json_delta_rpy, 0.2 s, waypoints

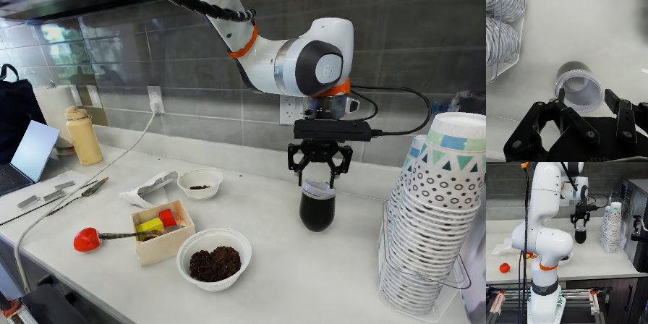R 577 -191 129, -1 1 -100, -35 94 1, 65. Camera 59 -323 425, 76 50 -41, 53 -85 -4

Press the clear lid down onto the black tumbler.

{"arm": {"position": {"x": 3.5, "y": -1.0, "z": -10.9}, "rotation": {"roll": -0.4, "pitch": -0.9, "yaw": 0.1}}}
